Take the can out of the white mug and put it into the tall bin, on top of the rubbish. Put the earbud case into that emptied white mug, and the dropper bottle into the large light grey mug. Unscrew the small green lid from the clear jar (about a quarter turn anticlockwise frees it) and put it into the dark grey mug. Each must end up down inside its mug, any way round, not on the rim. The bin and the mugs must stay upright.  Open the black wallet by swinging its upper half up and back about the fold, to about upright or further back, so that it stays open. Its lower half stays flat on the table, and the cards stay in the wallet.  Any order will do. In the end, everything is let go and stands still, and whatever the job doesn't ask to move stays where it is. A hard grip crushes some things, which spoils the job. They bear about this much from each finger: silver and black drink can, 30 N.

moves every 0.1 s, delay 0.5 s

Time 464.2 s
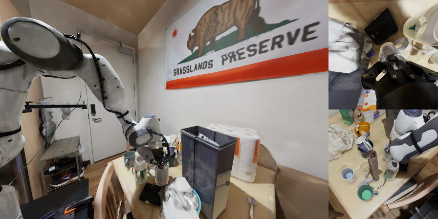C507 R496613382516598514437499578025e418472325

hold
hold
hold
hold
hold
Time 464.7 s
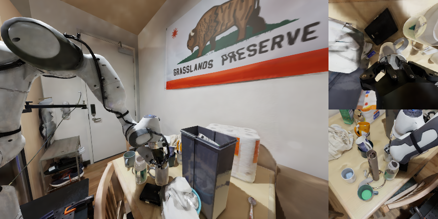C507 R496613382516598514437499578033e417471325

R498493499
R499487499
R499475499
R498466498
R494460493501499503500
R491458488502497505500
R484469477505494509500
R479482469508490512500
R476493464510487512500
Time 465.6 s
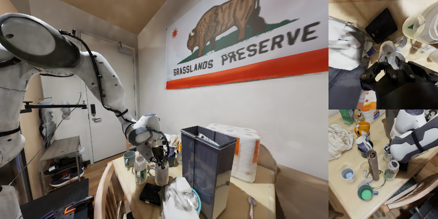C507 R496609383517598514437499578033e415470324

R476500463511486512500
R477505471512484507500
R479508479513483503500
R482511491512482497500
R485514498511483493500
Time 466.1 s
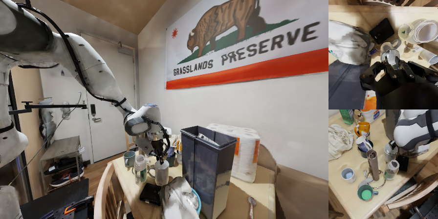C507 R493597376509598519435491575033e407465317

R490516503511484489500
R494517504510485487500
R496519503510485486500
R498521502509486485500
R500523501509486485500
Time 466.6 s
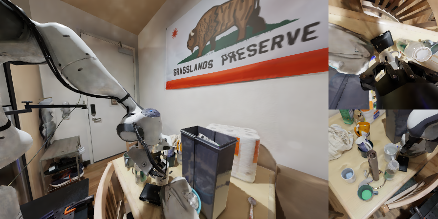C507 R486601366498594533422478558033e405463312

R501525501508486485500
R502526502508486485500
R502527503508486485500
R504526506506489489500
R506523510505492492500
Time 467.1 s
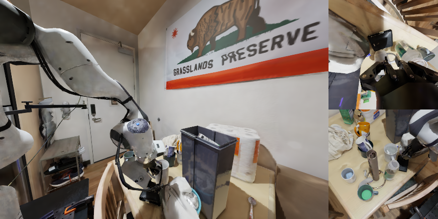C507 R482606367506589546410484541033e406464313

R509519514504495495500
R511516516504497496500
R511514515504498497500
R510514514504498497500
R510514513503498498500
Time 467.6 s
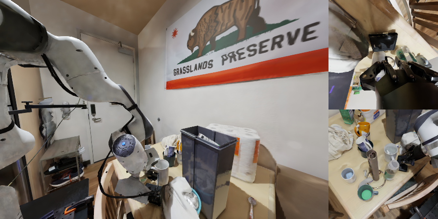C507 R479614366511584553404495527033e411466314

R509514513503498498500
R509511512503499498500
R509508511503500498500
R508506510503500498500
R508505509503500498500
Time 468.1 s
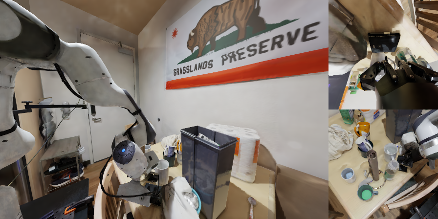C507 R480617368511583555403498524033e416468316

R508504508503500498500
R507505508
R506505507
R505504505
R503503502
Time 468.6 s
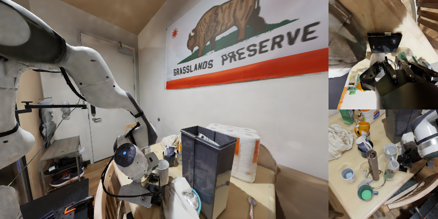C507 R480619369511583555403498523033e418470316

R502500500
hold
R499498500
R498498500
R498498500
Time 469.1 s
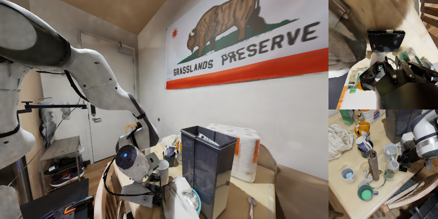C507 R482620371513581557403499523033e420471317

R499498499
R499498499
R499498499
R499498499
R499498499
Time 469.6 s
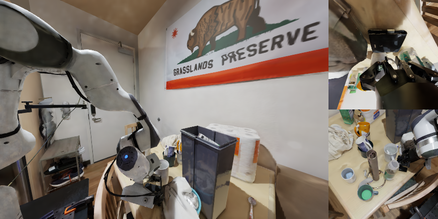C507 R482621371513581558403499523033e421471317

R499502501500500501467
R500506504500500501466
R501511507500500501470
R501515510500500501481
R502515510500500501492
R502518511
R503518510
R504518510
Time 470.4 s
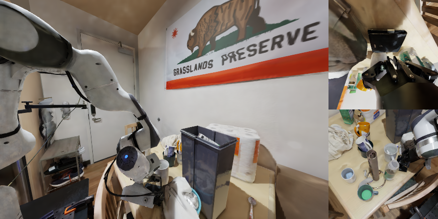C507 R482621371513581558403499523008e422471317

R504515508
R504515508
R503515508
R503514507
R503514506
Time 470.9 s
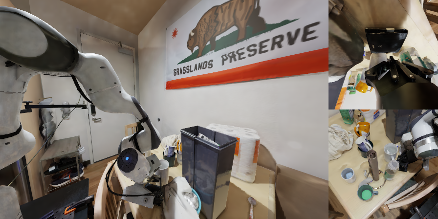C507 R482624374512580558403498524000e424473318

R503514505
R503513503e506508512
R503511502e505507511
R502510502
R502508502
